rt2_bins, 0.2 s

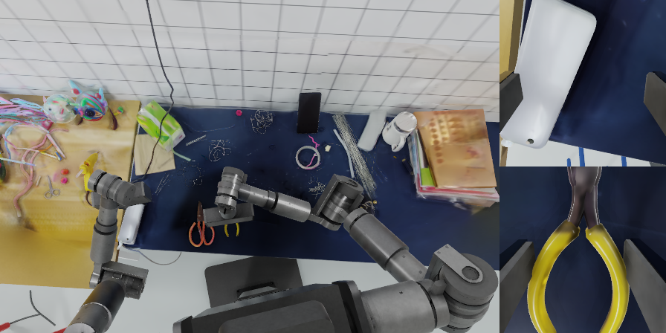R 328 39 38, 0 0 -100, -7 -100 0, 42. L 439 336 102, 0 0 -100, -1 -100 0, 61. Camera 121 20 1287, 29 -7 -95, -22 -98 0

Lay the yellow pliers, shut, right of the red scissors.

0 127 129 121 128 128 128 255 128 128 128 128 128 128 64
